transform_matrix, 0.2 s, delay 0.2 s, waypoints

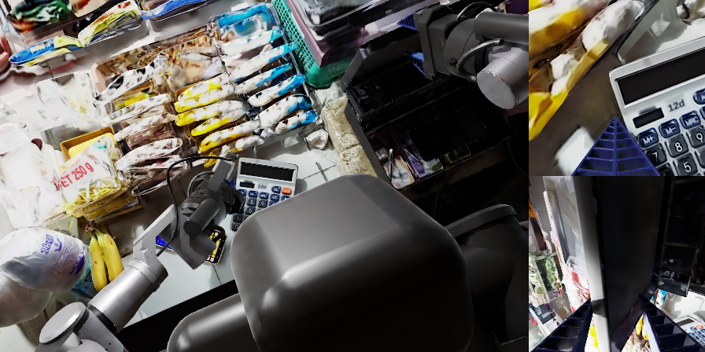R 385 -383 350, 62 2 -78, -78 -3 -62, 57. L 330 13 22, 39 -50 -77, -78 -62 0, 0. Camera 110 23 1158, 17 -7 -98, -40 -92 0
right matrix: 0.036 -0.782 0.623 0.385 -0.999 -0.030 0.020 -0.383 0.003 -0.623 -0.782 0.350; gripper: 0.057
left matrix: 0.482 -0.782 0.395 0.330 -0.601 -0.623 -0.501 0.013 0.637 0.004 -0.771 0.022; gripper: 0.000

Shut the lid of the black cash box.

right matrix: 0.150 -0.754 0.640 0.272 -0.989 -0.116 0.095 -0.382 0.003 -0.647 -0.762 0.335; gripper: 0.047
left matrix: 0.403 -0.851 0.337 0.317 -0.654 -0.526 -0.544 -0.020 0.640 -0.001 -0.768 0.025
